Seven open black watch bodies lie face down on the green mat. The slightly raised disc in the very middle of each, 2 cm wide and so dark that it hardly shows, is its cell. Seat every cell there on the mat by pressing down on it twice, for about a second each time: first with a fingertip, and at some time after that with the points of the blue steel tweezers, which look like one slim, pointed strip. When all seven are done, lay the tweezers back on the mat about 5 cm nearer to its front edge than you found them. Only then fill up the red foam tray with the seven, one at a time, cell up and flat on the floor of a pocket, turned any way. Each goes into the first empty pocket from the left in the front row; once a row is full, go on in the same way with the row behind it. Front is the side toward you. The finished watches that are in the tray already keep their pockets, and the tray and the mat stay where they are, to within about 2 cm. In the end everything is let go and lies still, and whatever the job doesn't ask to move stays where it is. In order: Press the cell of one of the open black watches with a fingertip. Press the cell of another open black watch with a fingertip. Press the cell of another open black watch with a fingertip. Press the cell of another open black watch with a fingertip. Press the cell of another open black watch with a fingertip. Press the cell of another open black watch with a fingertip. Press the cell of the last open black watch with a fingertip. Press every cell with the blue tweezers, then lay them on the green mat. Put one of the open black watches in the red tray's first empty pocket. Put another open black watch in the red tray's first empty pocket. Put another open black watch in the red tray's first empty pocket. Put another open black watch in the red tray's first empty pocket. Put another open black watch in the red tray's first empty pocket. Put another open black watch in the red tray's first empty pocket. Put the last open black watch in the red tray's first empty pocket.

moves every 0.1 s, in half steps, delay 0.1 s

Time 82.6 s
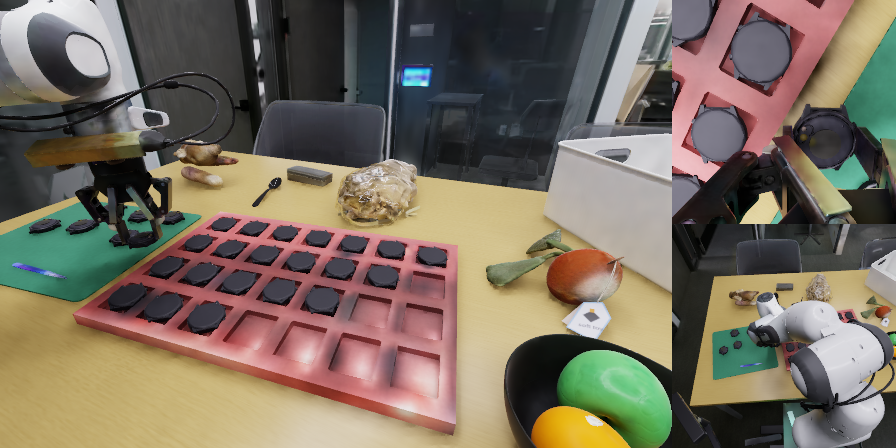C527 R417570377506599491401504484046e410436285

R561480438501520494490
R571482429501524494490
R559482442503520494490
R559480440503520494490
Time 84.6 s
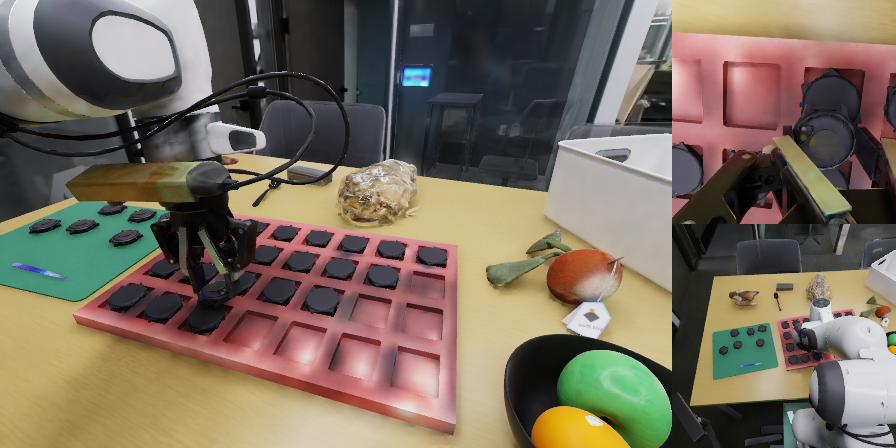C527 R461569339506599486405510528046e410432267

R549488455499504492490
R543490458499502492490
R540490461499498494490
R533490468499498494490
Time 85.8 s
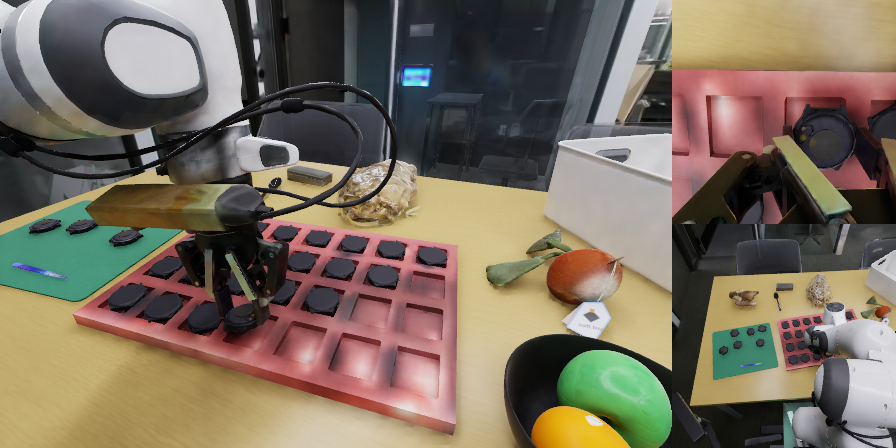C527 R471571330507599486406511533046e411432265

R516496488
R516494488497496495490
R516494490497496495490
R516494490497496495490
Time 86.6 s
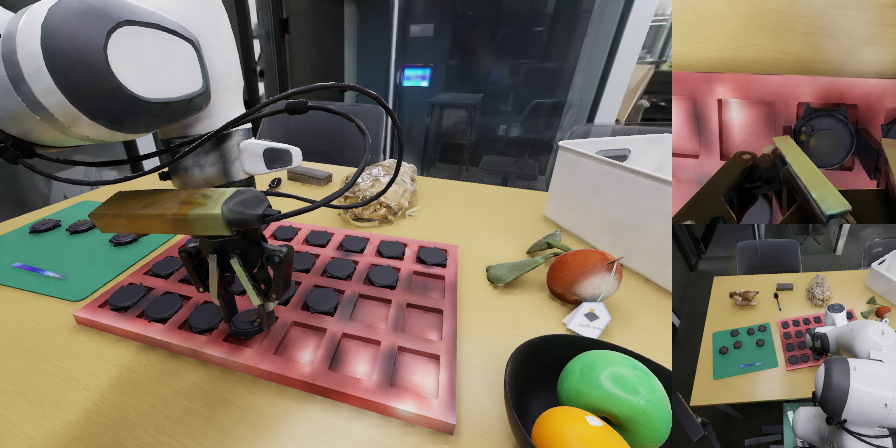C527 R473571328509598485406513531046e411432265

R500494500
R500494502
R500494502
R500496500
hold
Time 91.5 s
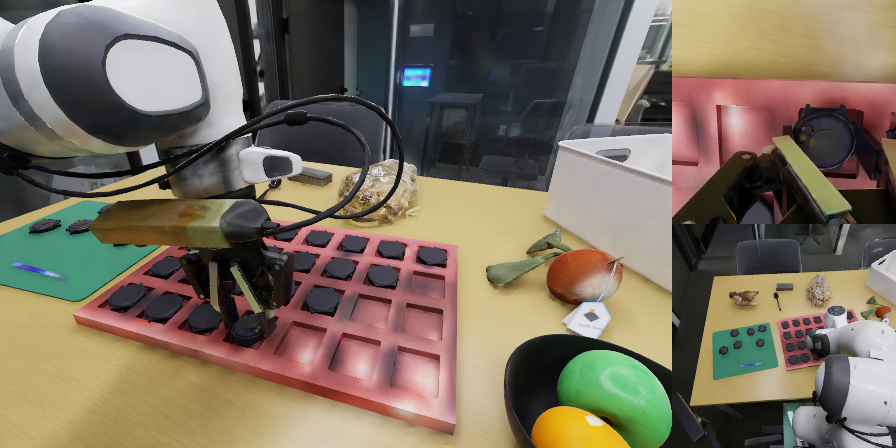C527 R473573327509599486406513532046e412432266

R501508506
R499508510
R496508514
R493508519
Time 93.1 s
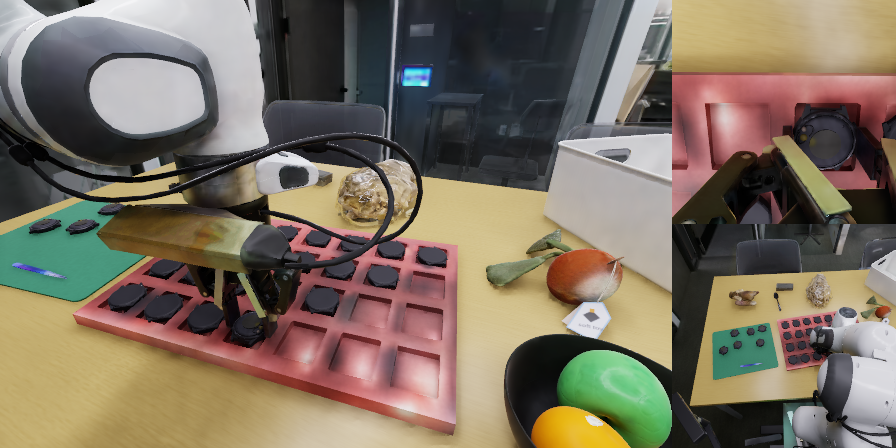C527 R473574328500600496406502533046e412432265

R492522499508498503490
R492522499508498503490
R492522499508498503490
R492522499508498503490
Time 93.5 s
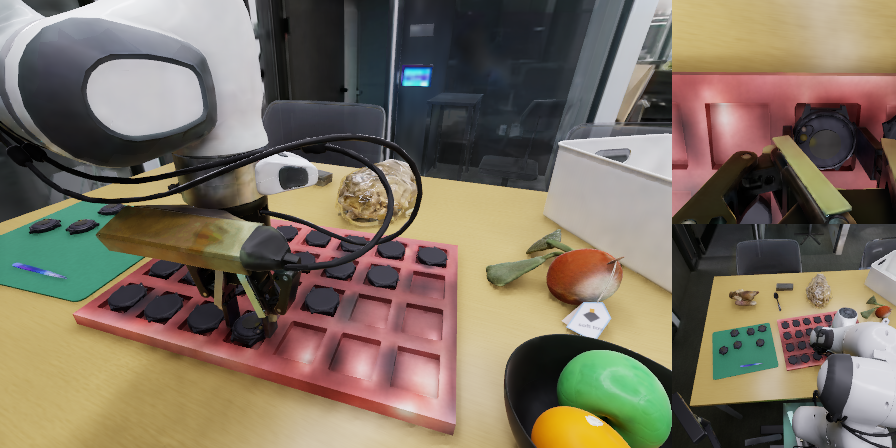C527 R473574328501600497406502533046e412432265

R492498501508498503490
R492476501506498503490
R494478499499498496490
R496482497489498490490
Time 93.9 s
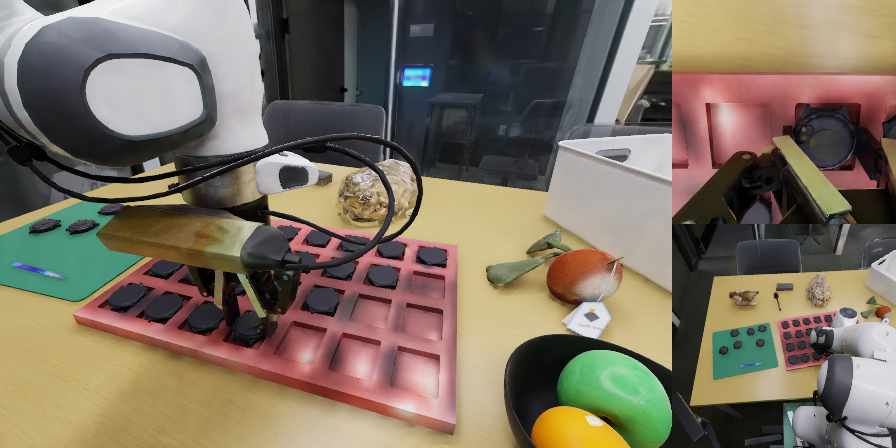C527 R473573329501600497406502533046e412432265

R497490493480498487490
R497496493476500484490
R499498496481500489490
R503500496489502494490
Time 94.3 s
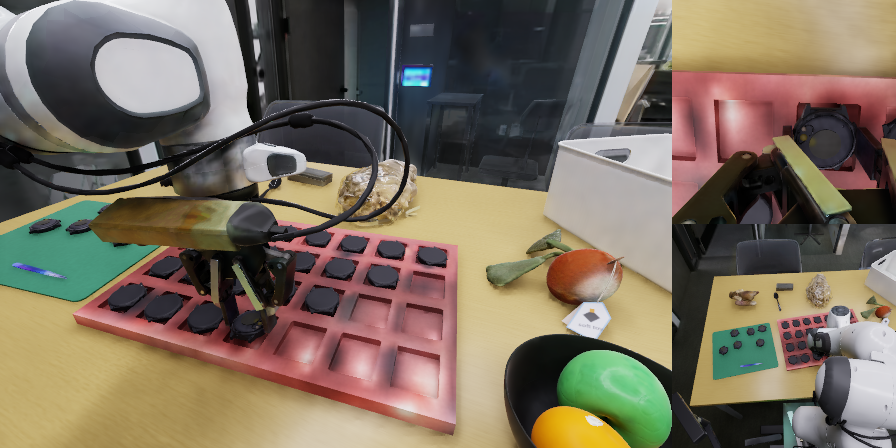C527 R472572328508599489406511531046e411432265

R503500496494502499490
R505500497
R503506496
R500514498
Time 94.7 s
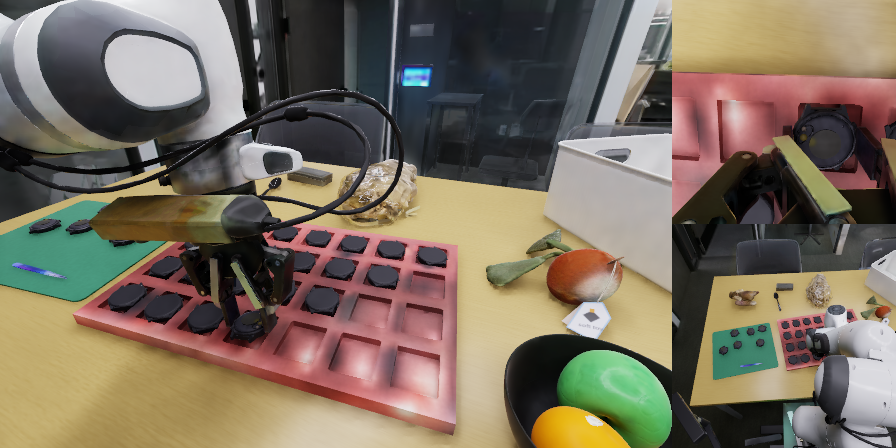C527 R473572328509599486406513532046e411432266

R498516500
R498518502
R499512504
R501508504
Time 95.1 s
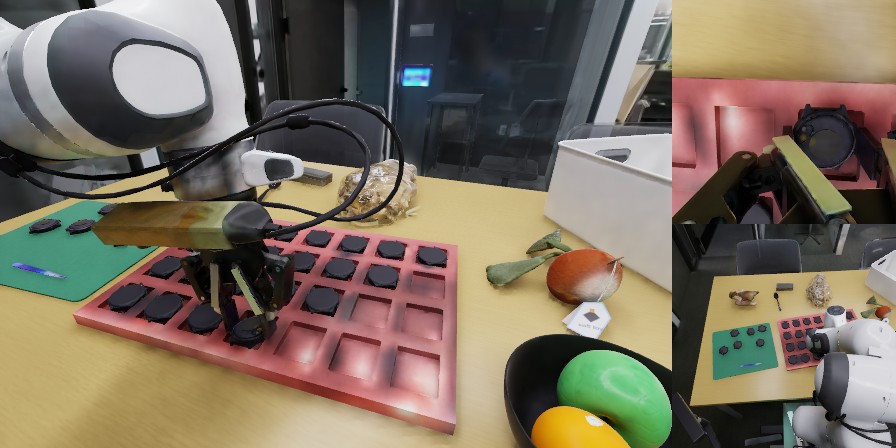C527 R473574327509598485406513532046e412432267

R499508508
R496508512
R493508517
R491508523
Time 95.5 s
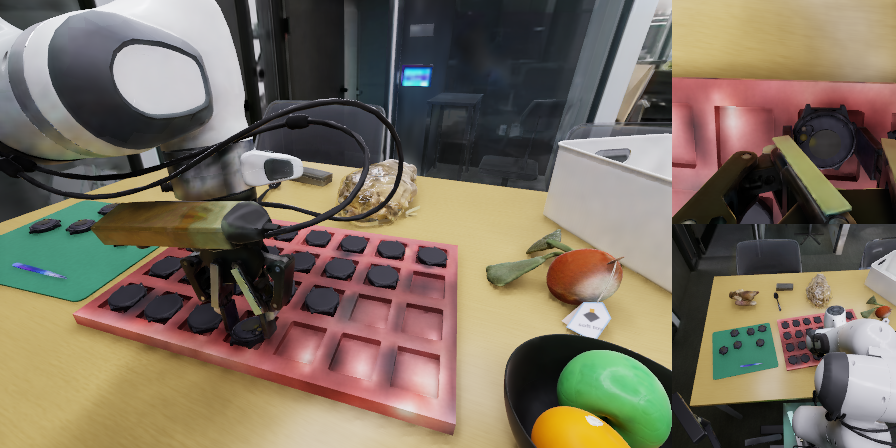C527 R473574327509598485406514532046e412432267

R491508521
R489510519509500505490
R490512517519500511490
R490514513526500516490
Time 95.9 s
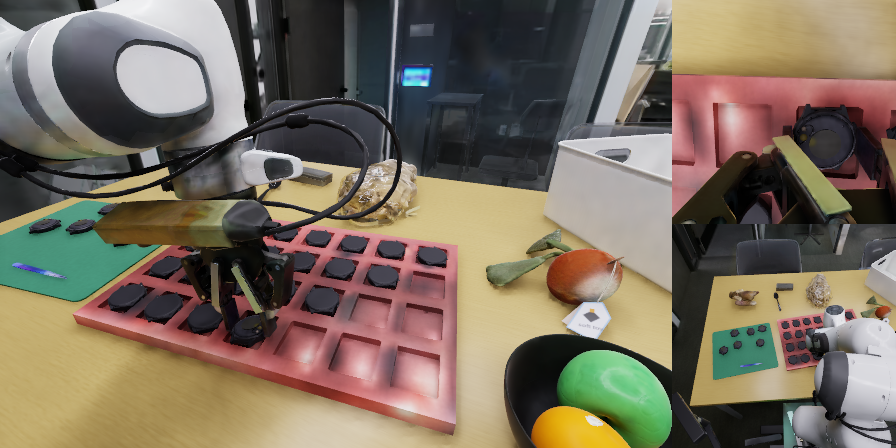C527 R472574328509598485406513532046e413432267

R493518507530498518490
R494518501528498516490
R494520499521498509490
R494520499516498504490
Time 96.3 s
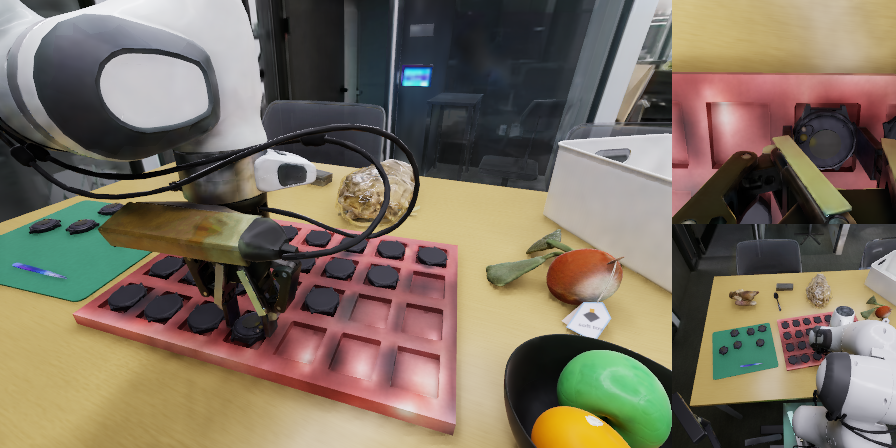C527 R473574328501600494406503533046e413432266

R494522501512498502490
R494522501510498501490
R494522501508498503490
R494522501508498503490
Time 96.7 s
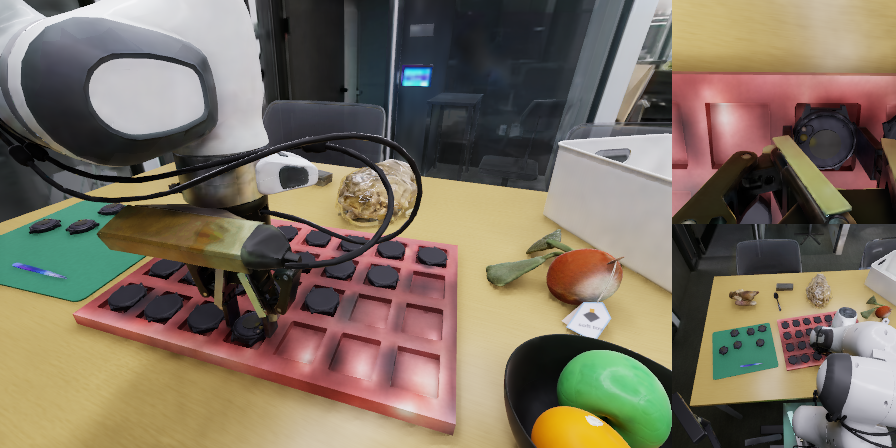C527 R473574328501600496406502533046e412432265

R494522501508498503490
R494522501508498503490
R494498501508498503490
R494476501508498501490
R494478499499498496490
R496482497491498491490
R497490493482500487490
R497496493476500484490
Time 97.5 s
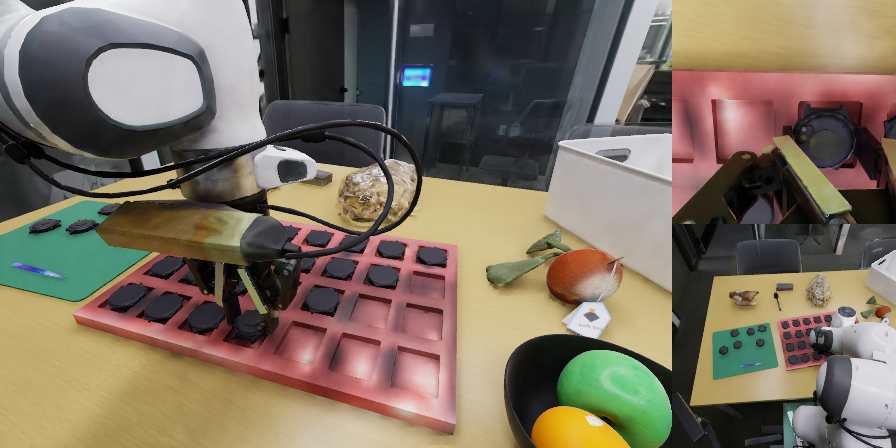C527 R473573328503600494405505532046e411432264

R499498494484500488490
R501500496491502493490
hold
R503500496
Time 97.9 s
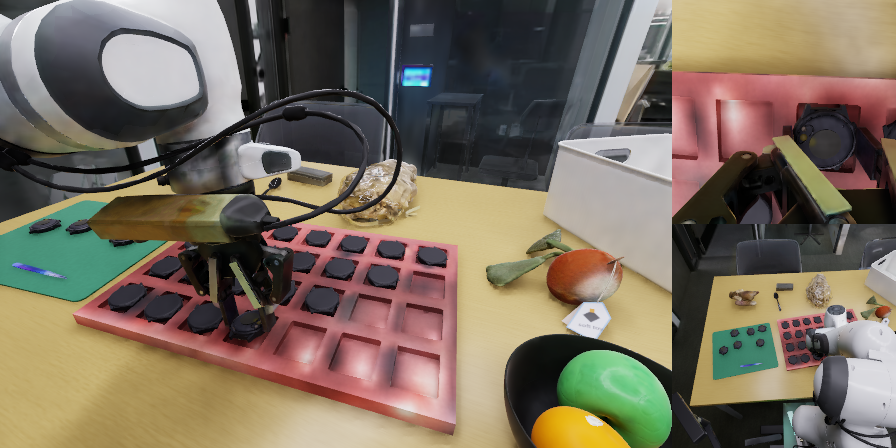C527 R473572328510599487406513531046e411432265

R502506498
R500512500
R500516500
R500518502
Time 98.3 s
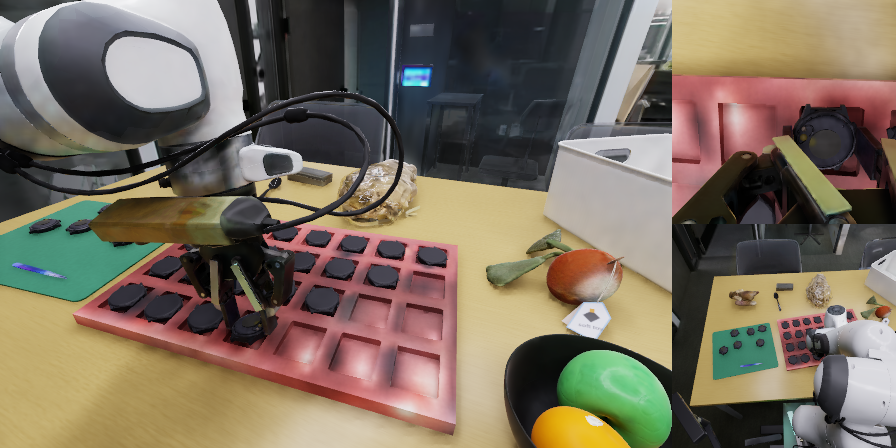C527 R473573327510598486406514532046e411432266

R499512504
R501508506
R499508510
R496508514
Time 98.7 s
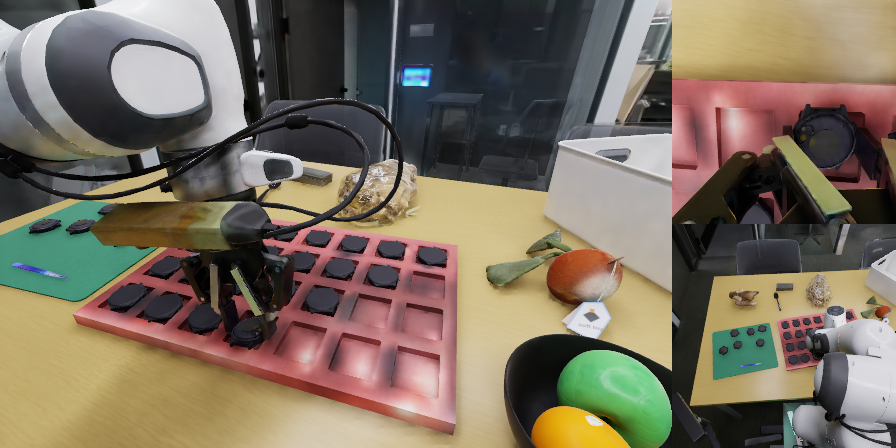C527 R473574327509598485406514532046e412432267

R493508519
R489508523
R491508521
R489510519511500508490
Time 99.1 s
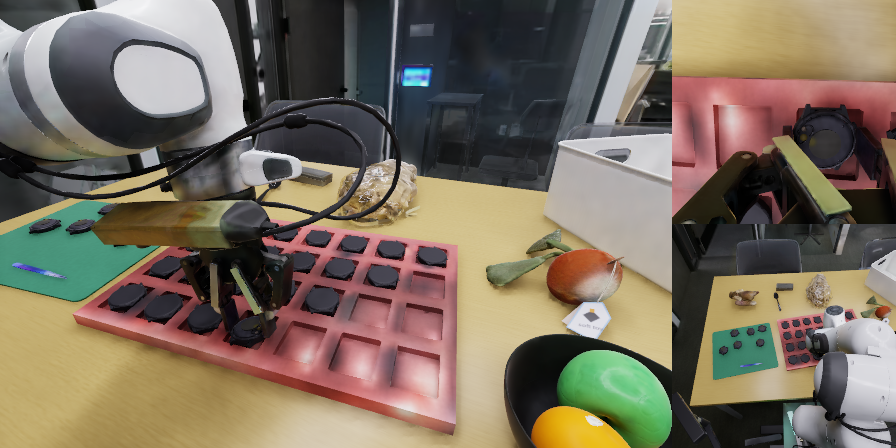C527 R472574327510598484406514532046e412432267

R489512519518500513490
R490514513526498516490
R493518509530498518490
R493518503528498514490
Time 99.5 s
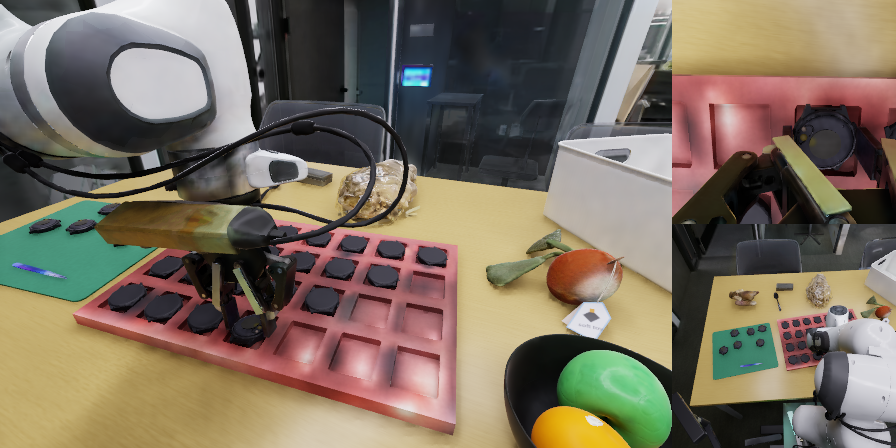C527 R472574328505599489406508533046e412432267

R494520501521498509490
R494520501516498504490
R494522501512498502490
R494522501510498501490
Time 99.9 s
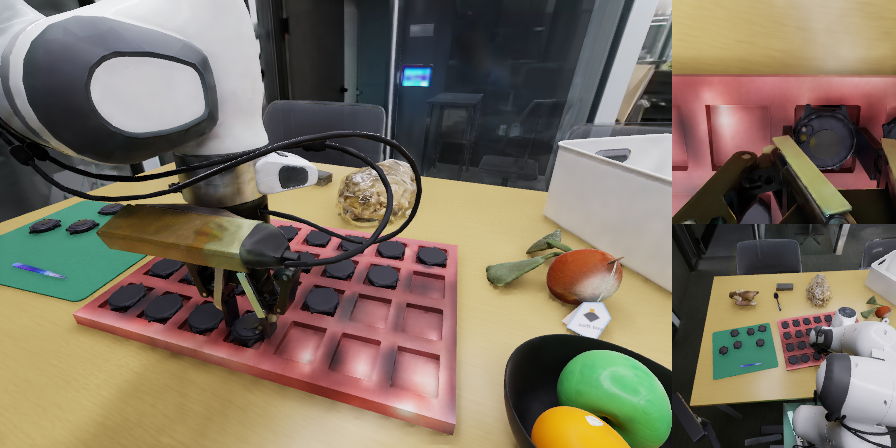C527 R472574328501600495406502533046e412432265

R494520501510498501490
R494520501510498501490
R494520501510498501490
R494520501510498501490
R493510503510498503490
R493498505510498503490
R491498505508498501490
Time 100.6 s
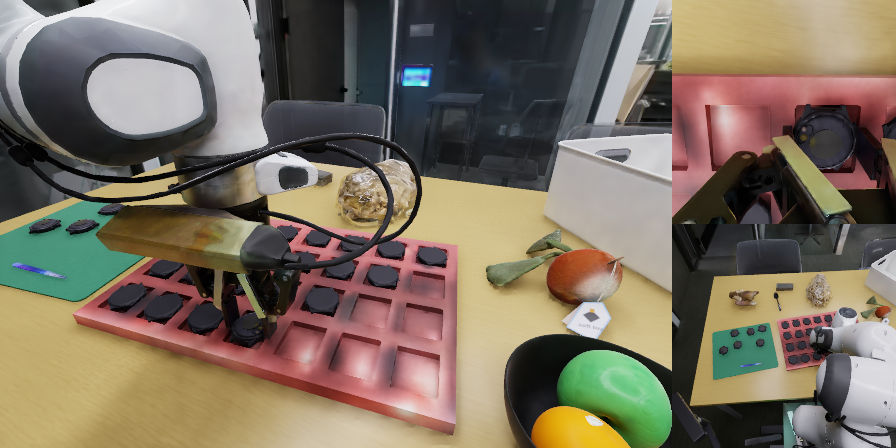C527 R472574328500600496406502533046e412432265

R489498506508498501490
R489502506508498501490
R489504506508498501490
R489506506508498501490
R489508506508498501490
R489508506508498501490
R489508506508498501490
R489508506508498501490
R489508506508498501490
R489508506508498501490
R489508506508498501490
R489508506508498501490
R489508506508498501490
R491498505508498501490
R495488503508498501490
R495488503508498501490
R495488503508498501490
R493490503508498501490
R491490505508498501490
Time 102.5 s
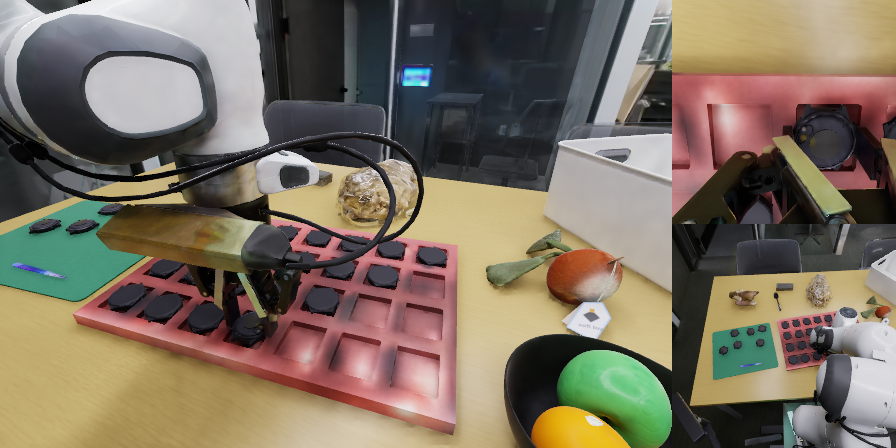C527 R473573328500600497406502533046e412432265

R491492505506500503490
R490496503
R490500499
R492502497
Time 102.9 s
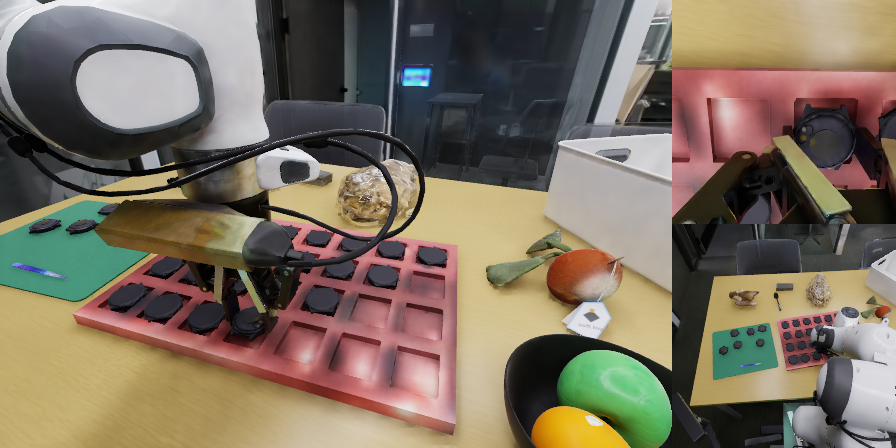C527 R472572329500600499405500533046e411432263

R496502497
hold
hold
hold
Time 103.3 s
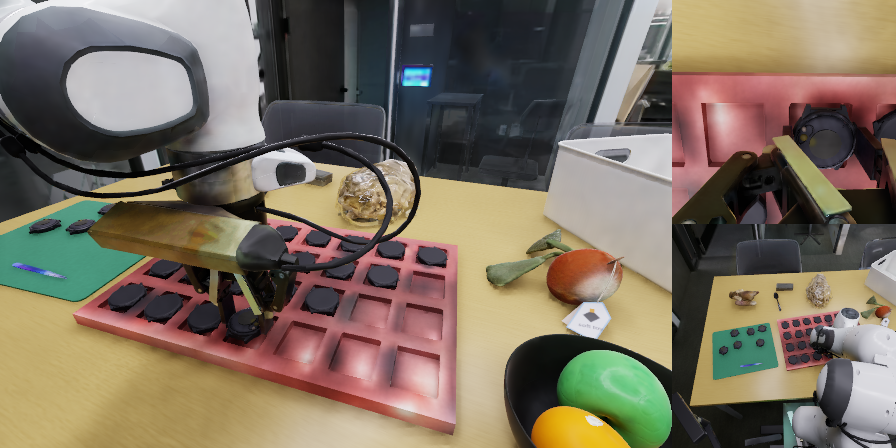C527 R471572329499600499405500533046e411431263

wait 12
R504504503
R506506503
R504510503
R504512503
R504514503
R502516500
R502516500
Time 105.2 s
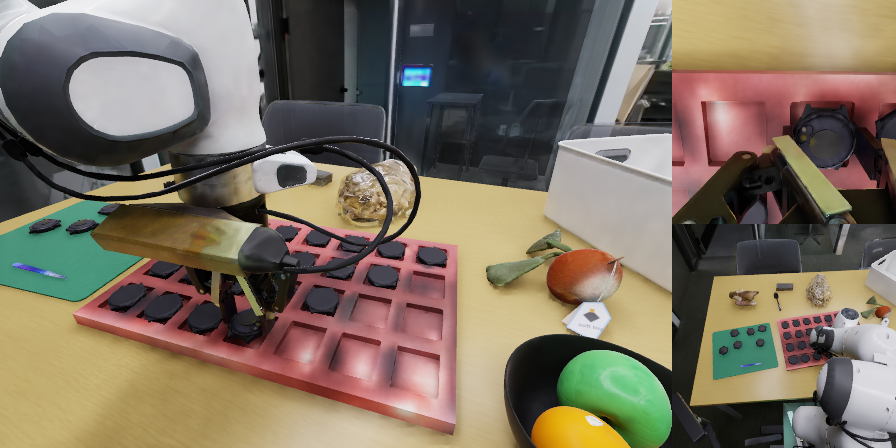C527 R472573329500600500405500533046e411432263

R502516500
R502516500
R502516500
R502514500
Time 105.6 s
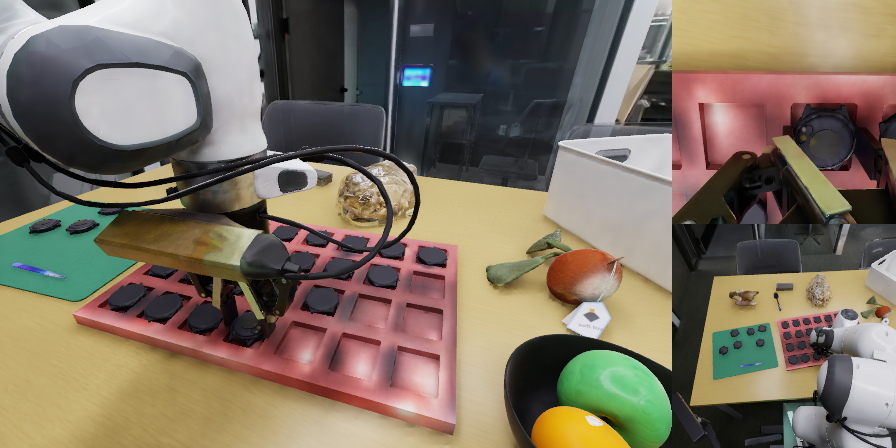C527 R472574329500600500405500533046e412432265

R502510500
R502508500
R502508500
R502508500
R502508500
R502508500
R502508500
R502502500
R502496500
R502496500500500500514
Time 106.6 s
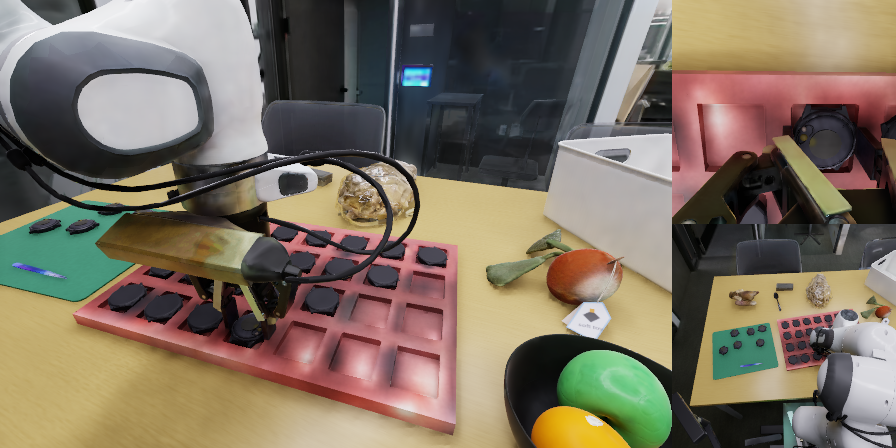C527 R472575329500600499405500533046e413432265

R502496500500500500507
R502496500500500500507
R502494500
R502468500
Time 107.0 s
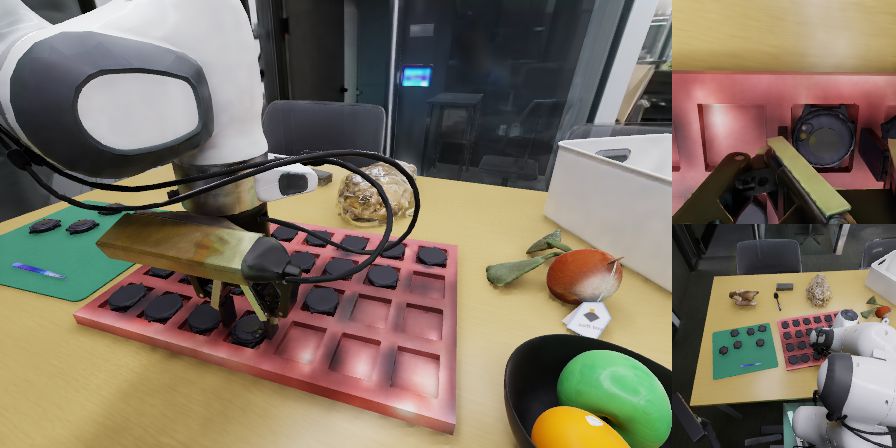C527 R472575329500600500406500533053e412432265

R500442500
R478446515500506500507
R451456529498512502507
R425472544498514502505
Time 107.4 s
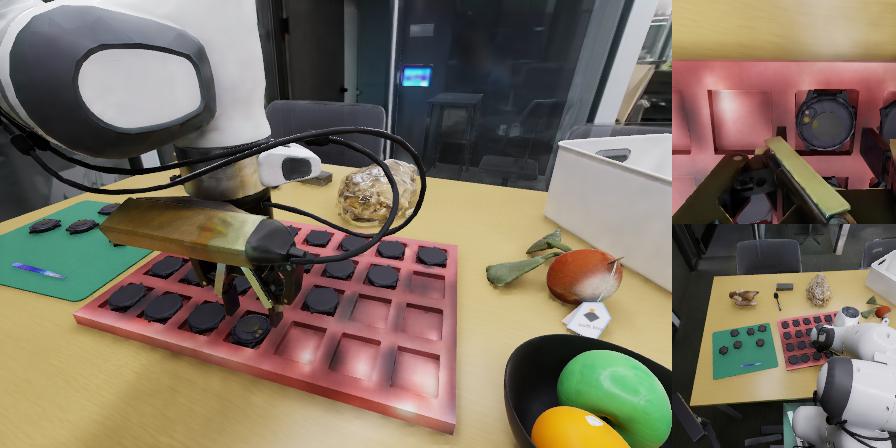C527 R473571331501600501406500534057e411432264

R409484556497514504500
R403490559495514503500
R426492540495512503500
R430492538496512501500
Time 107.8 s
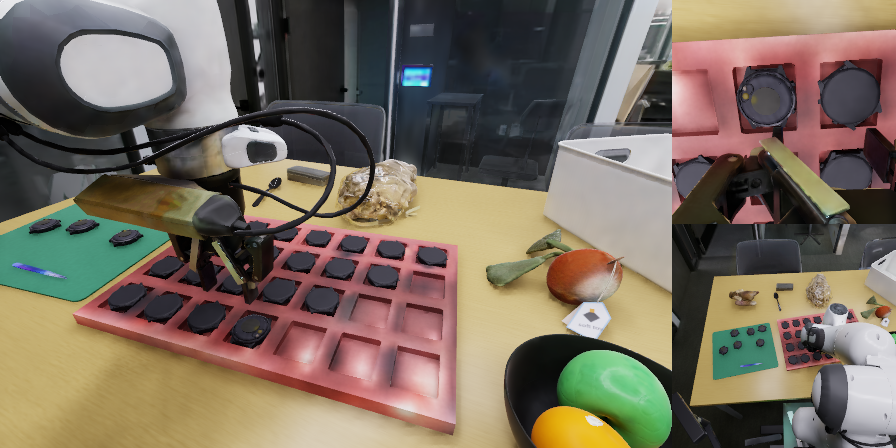C527 R463569340500600502408500540059e408431263

R429492542496512501500
R422492551496514501500
R433492541495512503500
R431496545495512503500
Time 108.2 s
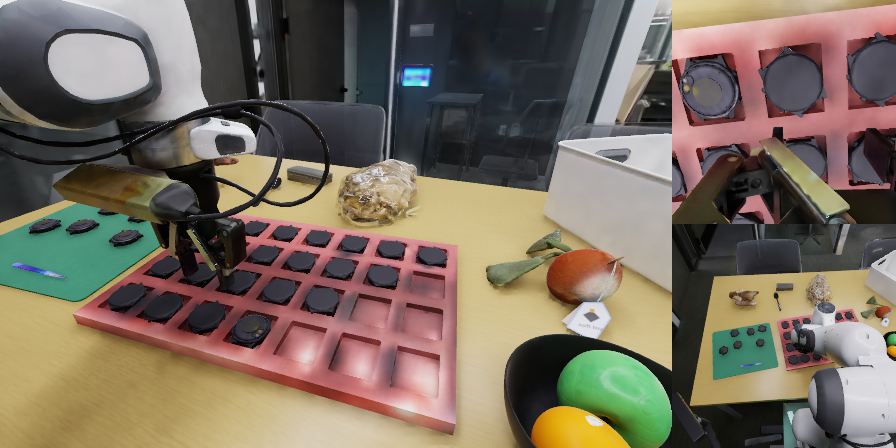C527 R454569347501600502410500544059e407431264

R431498547493512503500
R422498553493514503500
R435498541493510503500
R433498543493512503500
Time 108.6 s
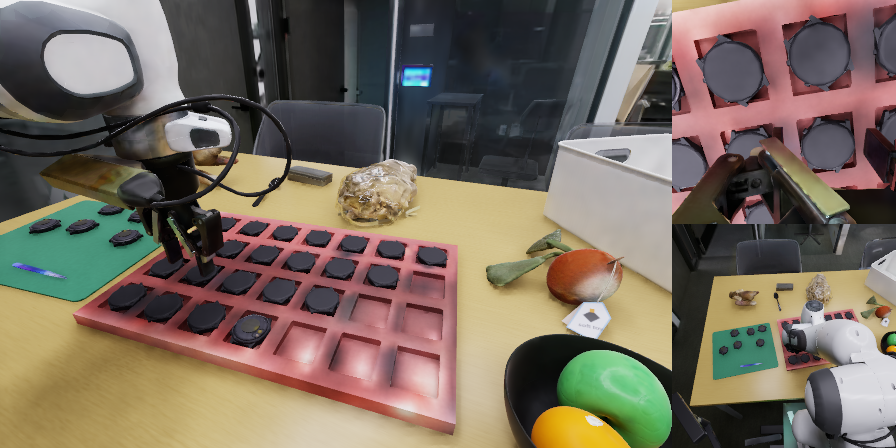C527 R445568355501600503413499549059e407432267

R431498547493512503500
R422498553493514503500
R433498541493512503500
R431500543492512503500
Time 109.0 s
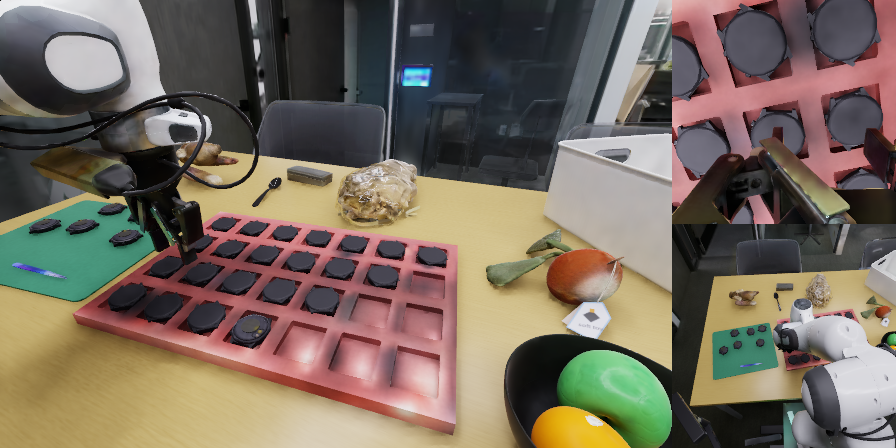C527 R436568362500600503416499554059e407432271

R431500545492512501500
R424498552492514501500
R438498539492510501500
R438500539492510499500
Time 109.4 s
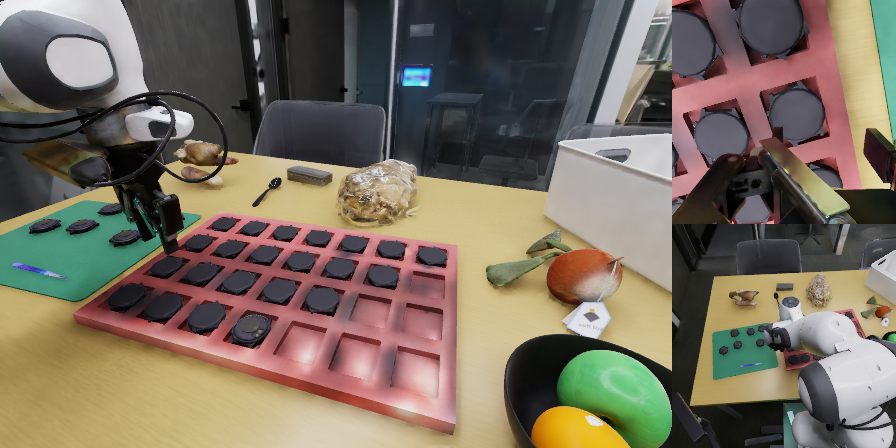C527 R426568370499600503419497559059e408433275

R439500544492510499500
R430502550492512497500
R444502538490508497500
R442506540490508497500
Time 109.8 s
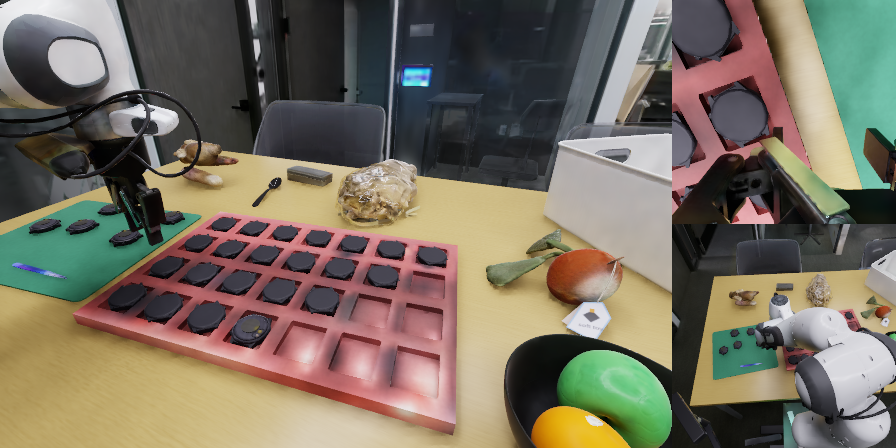C527 R417568378498600503422496563059e409434280

R441512542490510497500
R439514548492512497500
R448514539493508495500
R453512534493506495500
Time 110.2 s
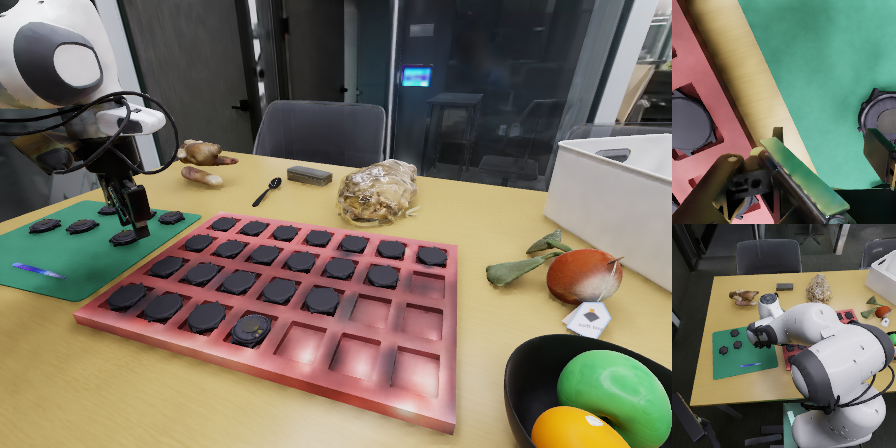C527 R409570385498600503426496567059e410436286

R459510528493502495500
R464508525493500495500
R469506522493500495500
R478504513493500495500
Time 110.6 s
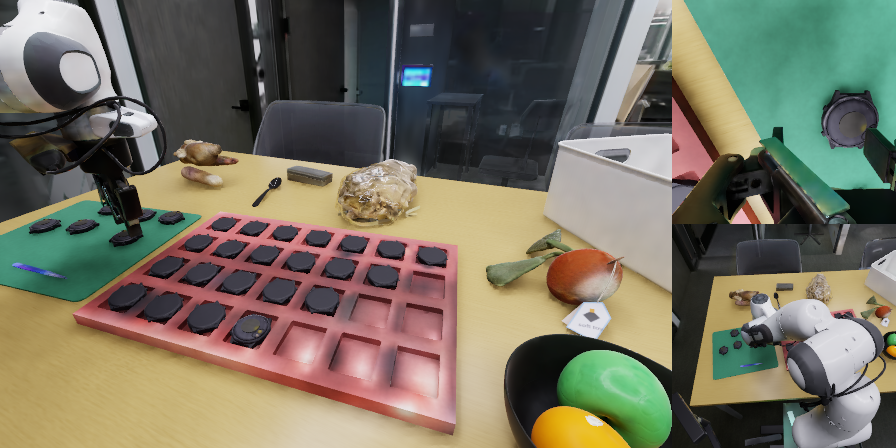C527 R403571390497600503427496568059e411438291

R481504507493500495500
R485504504493500495500
R483506504493500493500
R484506502493500493500
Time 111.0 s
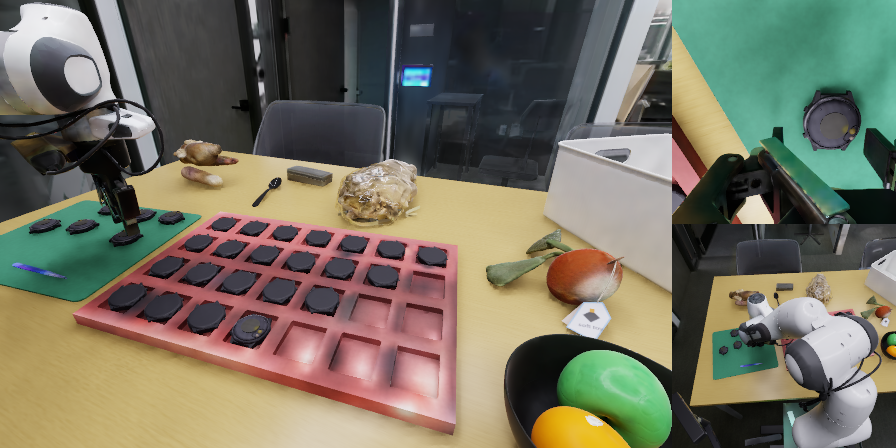C527 R400572393497600503427496568059e411440294

R484508502493498493500
R486510500493498493500
R492506497493498493500
R495502495493500493500
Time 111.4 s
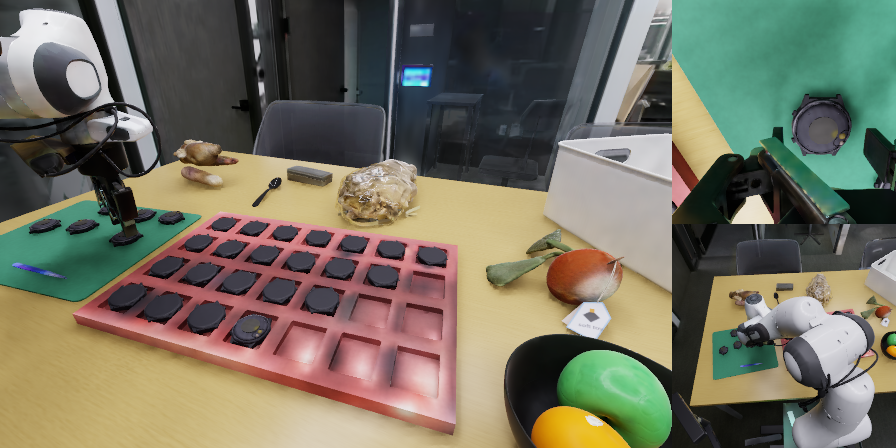C527 R398574394497600502427496568059e411441296

R499500494495500493500
R499496492495500493500
R499496492495500493500
R499496490495500493500
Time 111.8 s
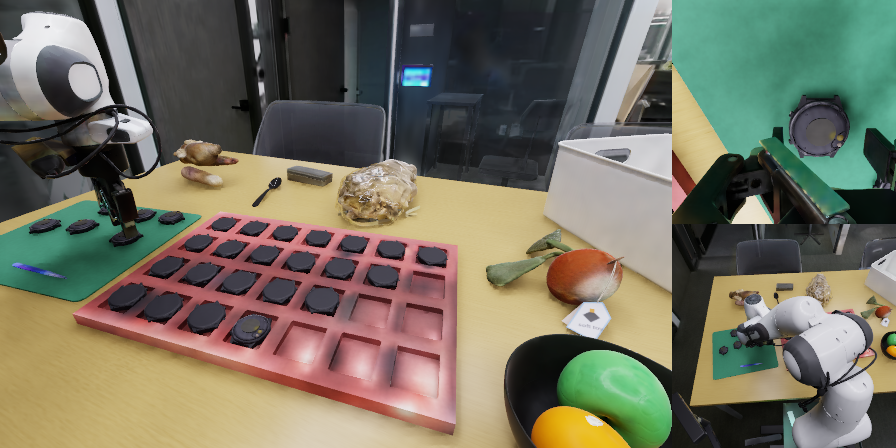C527 R398575395497600502427497568059e411441297

R497496492495500495500
R497496493
R499496496
hold
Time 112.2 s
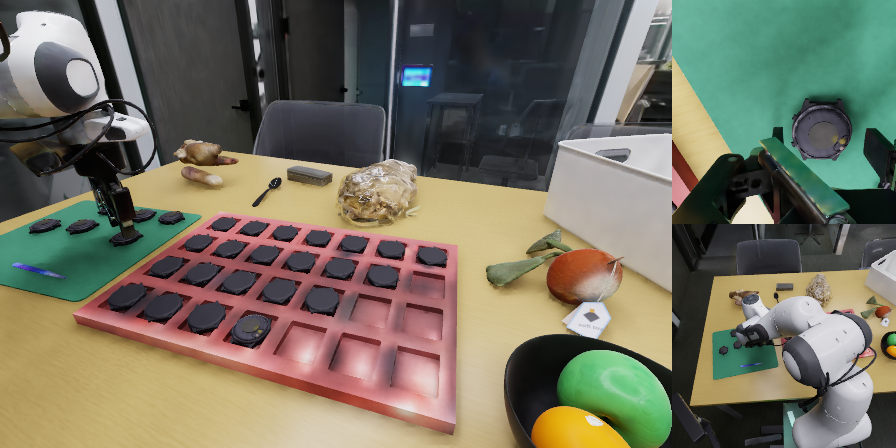C527 R398574394499600500427500568059e411441297

hold
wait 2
R500514500
R498528502
R498528502
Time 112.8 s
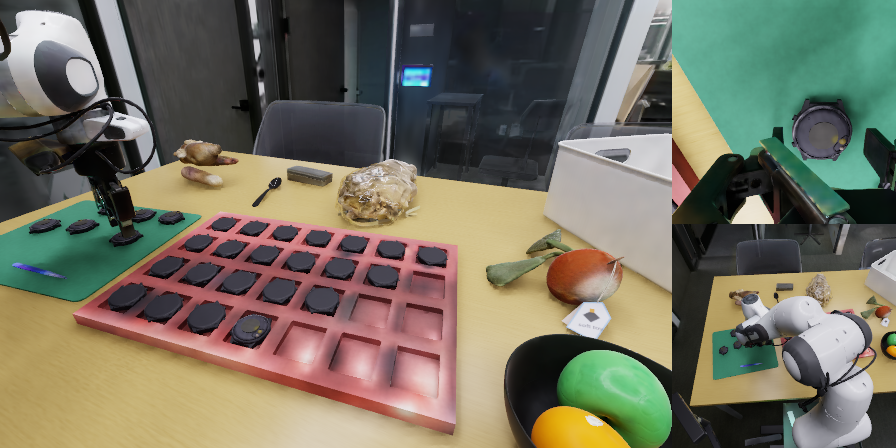C527 R398574394500600499427501568059e411441298

R497524504
R497516508
R497510510
R498506512
